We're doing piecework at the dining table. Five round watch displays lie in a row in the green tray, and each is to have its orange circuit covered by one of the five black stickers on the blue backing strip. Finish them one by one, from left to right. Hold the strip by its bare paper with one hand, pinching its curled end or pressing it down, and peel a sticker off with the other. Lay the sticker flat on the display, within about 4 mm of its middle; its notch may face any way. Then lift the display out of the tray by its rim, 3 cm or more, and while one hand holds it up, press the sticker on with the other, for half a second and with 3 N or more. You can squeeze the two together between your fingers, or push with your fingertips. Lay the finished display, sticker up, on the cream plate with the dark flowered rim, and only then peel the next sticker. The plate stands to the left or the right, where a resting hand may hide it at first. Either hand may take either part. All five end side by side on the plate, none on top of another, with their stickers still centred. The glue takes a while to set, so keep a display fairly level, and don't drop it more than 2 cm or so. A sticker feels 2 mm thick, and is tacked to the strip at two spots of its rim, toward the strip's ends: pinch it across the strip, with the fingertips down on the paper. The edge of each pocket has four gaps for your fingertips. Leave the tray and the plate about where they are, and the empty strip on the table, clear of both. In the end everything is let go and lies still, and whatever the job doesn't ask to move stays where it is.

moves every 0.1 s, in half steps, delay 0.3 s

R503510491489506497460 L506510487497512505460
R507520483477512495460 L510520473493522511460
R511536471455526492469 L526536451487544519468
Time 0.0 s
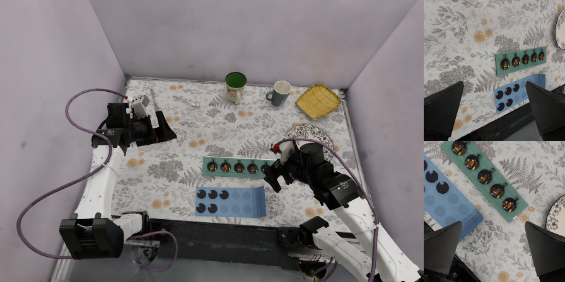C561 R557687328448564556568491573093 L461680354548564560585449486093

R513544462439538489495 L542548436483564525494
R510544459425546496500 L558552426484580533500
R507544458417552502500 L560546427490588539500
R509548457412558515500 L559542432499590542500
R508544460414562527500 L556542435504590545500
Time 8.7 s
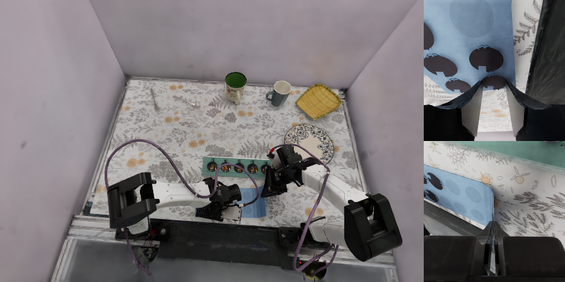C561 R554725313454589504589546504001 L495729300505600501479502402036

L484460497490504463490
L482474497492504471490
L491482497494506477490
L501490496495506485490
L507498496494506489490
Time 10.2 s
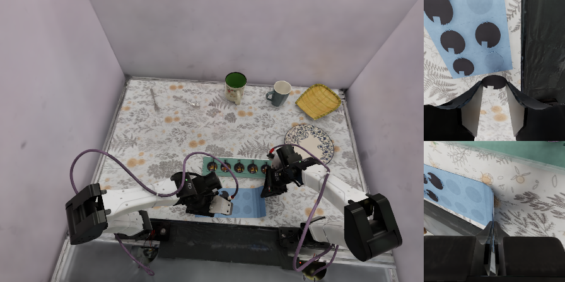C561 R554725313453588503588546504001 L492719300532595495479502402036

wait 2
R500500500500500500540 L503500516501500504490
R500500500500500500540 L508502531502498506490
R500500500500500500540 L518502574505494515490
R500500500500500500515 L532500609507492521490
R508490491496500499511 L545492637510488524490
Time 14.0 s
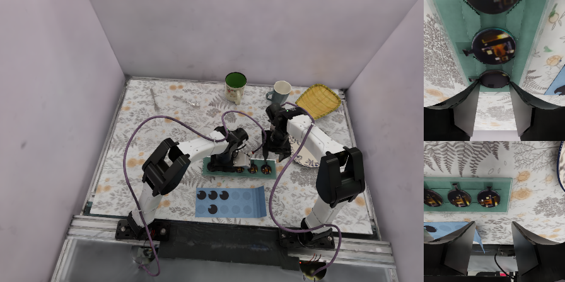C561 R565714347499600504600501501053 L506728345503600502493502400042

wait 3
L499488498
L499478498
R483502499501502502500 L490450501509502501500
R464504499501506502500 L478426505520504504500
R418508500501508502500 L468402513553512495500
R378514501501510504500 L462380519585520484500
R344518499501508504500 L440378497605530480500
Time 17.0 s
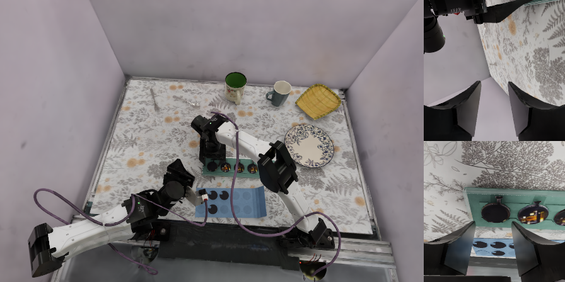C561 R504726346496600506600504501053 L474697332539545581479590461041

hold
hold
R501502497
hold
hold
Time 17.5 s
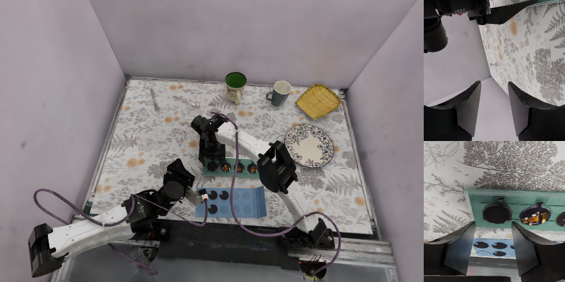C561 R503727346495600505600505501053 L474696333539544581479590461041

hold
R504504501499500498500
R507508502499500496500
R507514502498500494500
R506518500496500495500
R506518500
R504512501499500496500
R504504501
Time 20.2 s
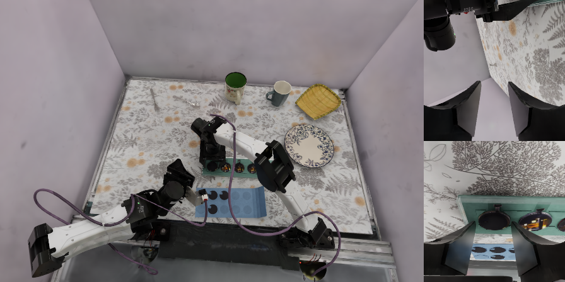C561 R505731346499600503600501501048 L474697332539545580478589461041

R496500501499500503489
R494490502501500504494
R494482502501500504494
R499452503502502506494 L523484505509500489500
R503424503504504507504 L545468508518500477500
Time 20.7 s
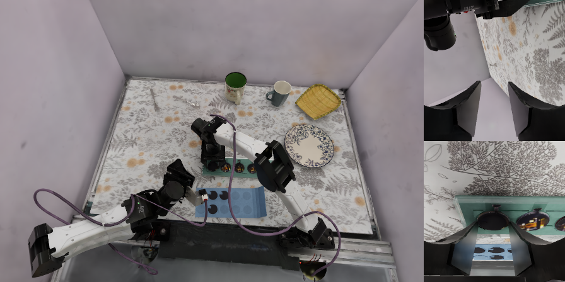C561 R505731346499600503600500501044 L474697332539545580478589461041

R547404501504514507500 L595458506527504468500
R590384499504524507500 L632456503534508461500
R637370499504536507500 L658468494537512465500
R655360503508544510500 L666470491541514465500
R655370503509544509500 L663468490544516466500
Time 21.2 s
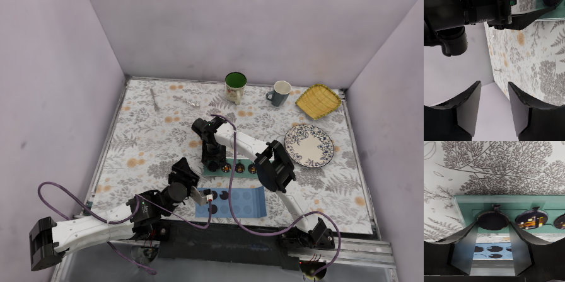C561 R510729344502600500600498498045 L485694332547535581484594468041

R654386493507542508500 L659462491544516466500
R635406487504536505500 L662454492543516465500
R619418484503532503500 L670448492541516465500
R585432484503522503500 L654460495533514472500
R560442484503514503500 L632474498525512481500
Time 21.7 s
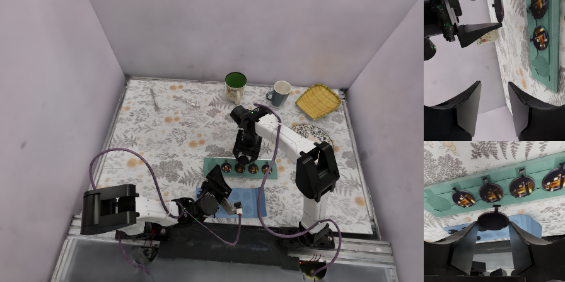C561 R542711345501600502595500470045 L516704330558522578480597487041

R531454485504506505500 L594474504516508486500
R516462486506502504500 L570474508511508490500
R506464487506500504500 L539476504508506491500
R503462491506498504500 L524480503506504494500
R502462493508498506500 L514486497505504496500
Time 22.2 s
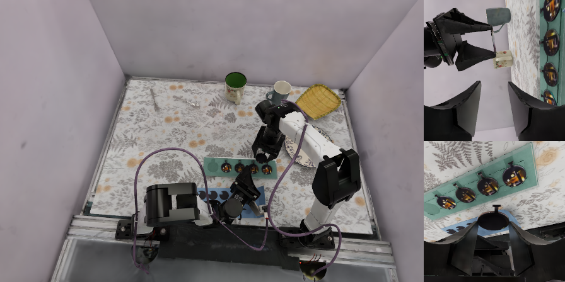C561 R553707344502600501591499459045 L540704331564508576488599500041

R502460493508498506500 L512488498
R503464495508500504500 L510488499
R501474496 L510488499
R500490500 L508490499
R497498503 L506492500
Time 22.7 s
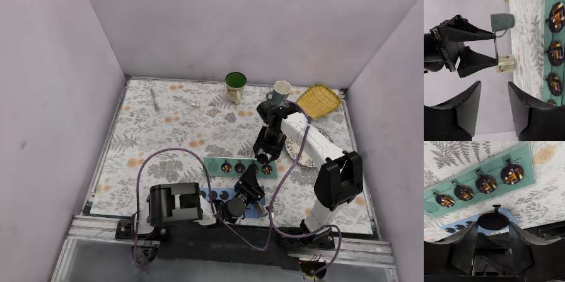C561 R554703343501600503591501460045 L542703331565506575489599501041

R496500506 L504496501
R496500508
R497502505
R497504505
R499506503
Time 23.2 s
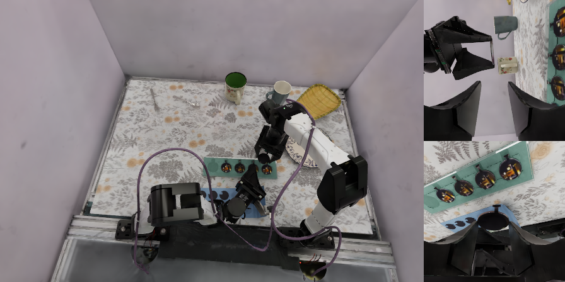C561 R554701342500600504591501460045 L543702331566504575491600503041

R499506503
R499506503
R499506503
R498506501
hold
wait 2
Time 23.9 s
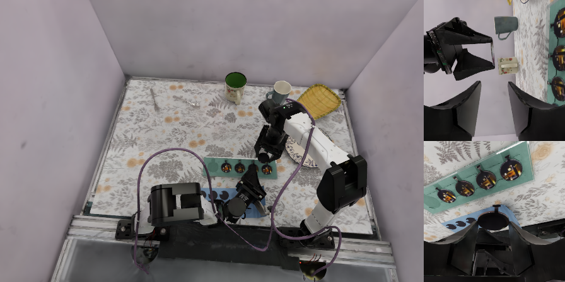C561 R554702343500600504591501460045 L543701331566504575491600503041

L507506508498498501522
L516510516498498501522
L525512525499496498516
L530514528499494498500
L532508527499494496500
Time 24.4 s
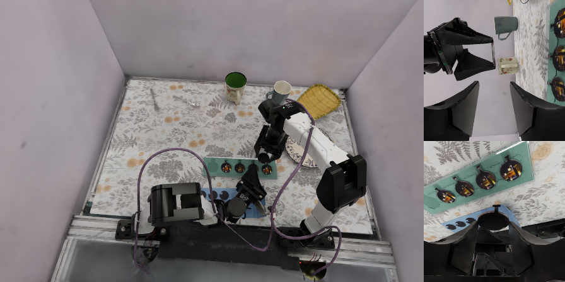C561 R554702343501600504591501460045 L544701331566503575491600503055

L534498525500496494500
L529492524500496494500
L525494523500496494500
L518500517
L515504512499498498500
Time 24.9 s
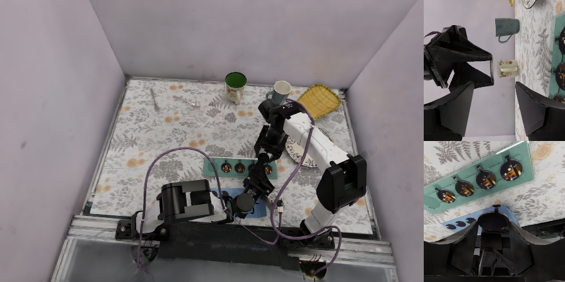C561 R554702343500600504591501460045 L550702336564501577495600503063

L508506506
L505506503
L501504502
hold
hold
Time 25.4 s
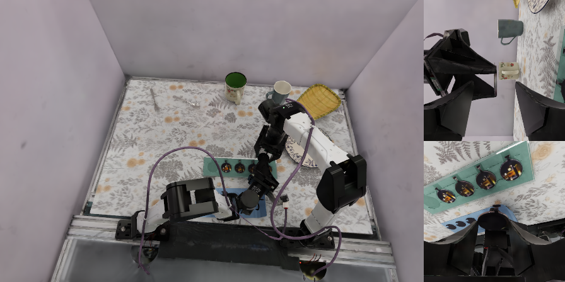C561 R554702343500600504591501460045 L553702339563498578498600504063

L501502502498500501492
L501502502498500501492
L501502502498500501484
L500500500500500500484
L500498500500500500484
L500498500500500500484
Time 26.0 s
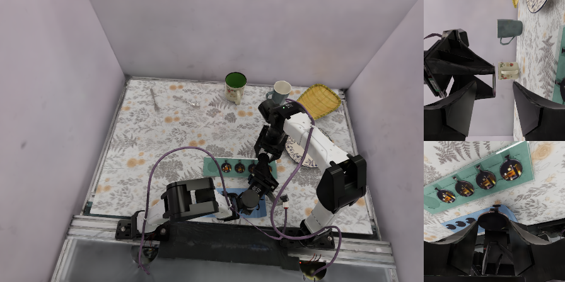C561 R554702343500600503591501460045 L553702339562499578497600504053

L500498500500500500484
L500498500500500500484
L500496500499500498484
L500496500499500498486
L500496500499500498489
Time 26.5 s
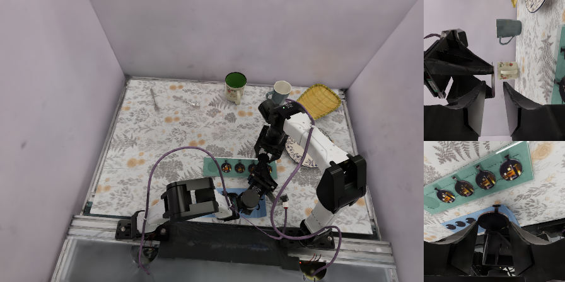C561 R554702343501600503591501459045 L553702339562499578497600503025

L500496500502500499492
L499500498500500500494
L499498498500500500495
hold
hold
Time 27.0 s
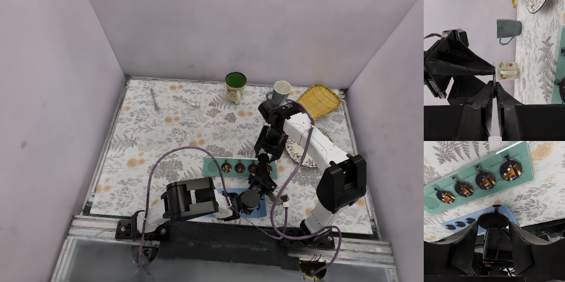C561 R554702343501600503591501459045 L554702340562499578497600503005

L498500501
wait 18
R501498502501500502490 L500500500500500500540
L499500498500500500540
L499500498500500500538
L498500501500500500507
hold
hold
hold
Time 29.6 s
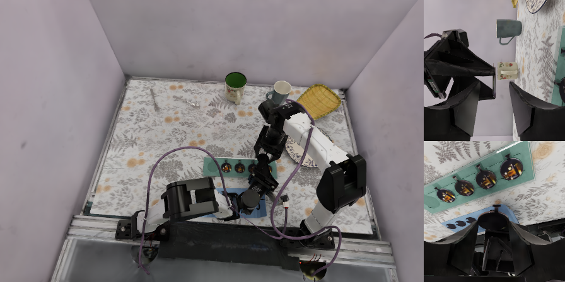C561 R554702342500600503591501459044 L554702340562499578498600503048

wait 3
R508498510500498500490
R515498518500496500490
R539502540499492498490
R558512553497490497490
R596532561494488496490
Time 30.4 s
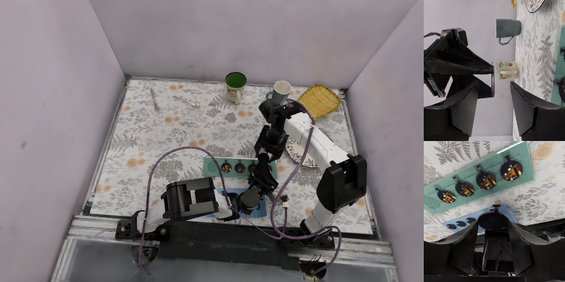C561 R554701344499600505591503459044 L553703339562499578497600503048

R625552560490486495490
R650564558489486493490 L484494495
R658566563492486496490 L466490488
R656566570495486497490 L420518474486496515500
R656566570497488497490 L384542463472490528500
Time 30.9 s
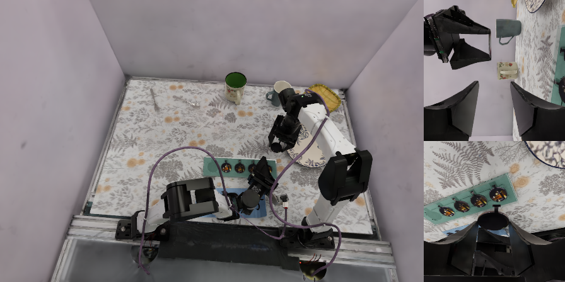C561 R571702355499600506591503459044 L553703339562500578497600503048

R647564567497488497490 L344566451445474550500
R636564560495490497490 L325582436423460566500
R618562551495492497490 L338578425406458567500
R606564545493492498490 L334586418392456570500
R581572528491494499490 L342584411378458570500
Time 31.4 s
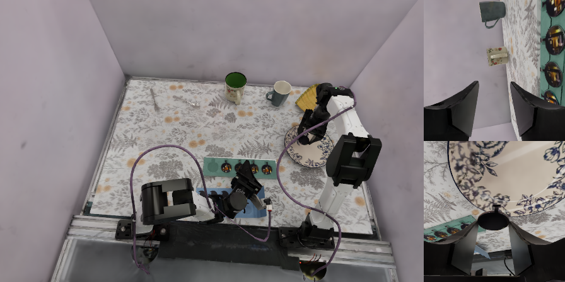C561 R605711370501600506590502457044 L534703334557521579485598485048

R564578521492494501490 L353560399365458562500
R538582506490494501490 L356544396353460553500
R523580505492494501490 L356540396347460547500
R513568506494494500490 L358546410355460540500
R508558504496496499490 L374550420370464533500
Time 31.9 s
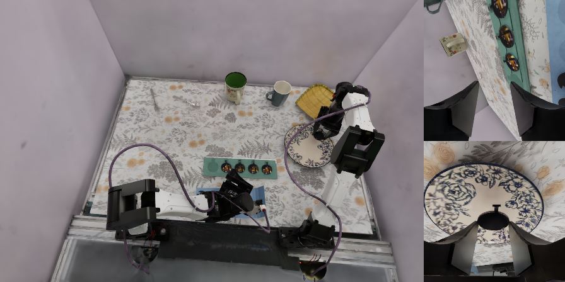C561 R622720377501600506590502457044 L522711326540564565469577444048

R504550499494496500490 L391558427404474528500
R503546495492498501490 L412558439435484526500
R501544489490498501490 L441552448460494520500
R500544487490498501490 L453552459474498517500
R500540487490498501490 L464542468482500515500
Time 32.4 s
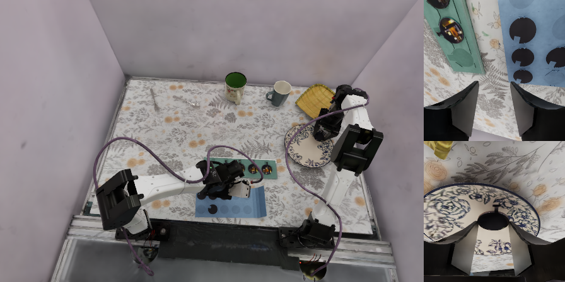C561 R624724379502600508591502459044 L504716321522596519482523404048

R500540487490498501490 L476526478487500513500
R500538487490498501490 L487516487491500509500
R498528488492500501490 L490514489492500509500
R500512494 L488512489492500509500
L488514489492500509500
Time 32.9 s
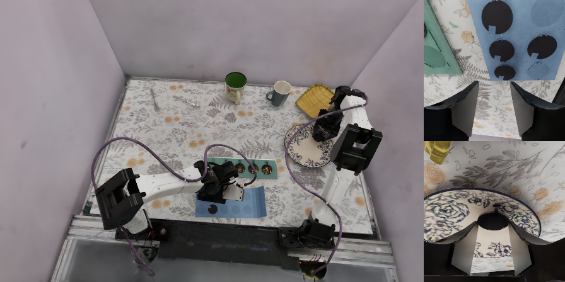C561 R624728379501600505591501459044 L499721316518598511482514403048

L489512491494500508500
R502496499 L489510491494500508500
L489506493496500508500
L492502496
hold
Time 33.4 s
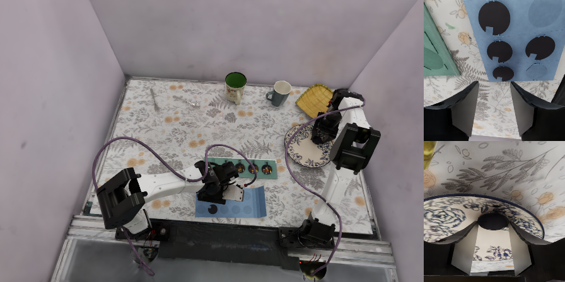C561 R624730378500600503591501460044 L499722316516598509481512403048

hold
L503498503
L503498503
L505498503
L505498503
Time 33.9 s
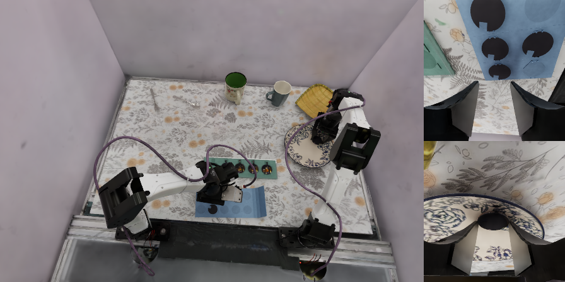C561 R624730378500600503591501460044 L497723315513599507481510402048

L505498503
L503496503
L503496503
R502498499499500498514 L503496503
R502498499500500500507 L505496503
R500498500500500500505 L505496503
R496498501 L503496503
R494498502
R492498503
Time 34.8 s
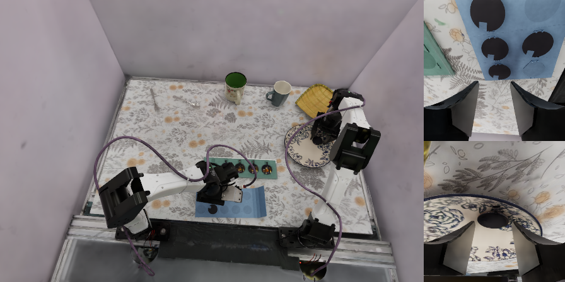C561 R625730378502600502591499459053 L497723315513599507481510402048

R492498503
R492498503
R492498503
R494488500
R493476498
R489452493501498504500
R484428491504496505500
R457422472513490508500
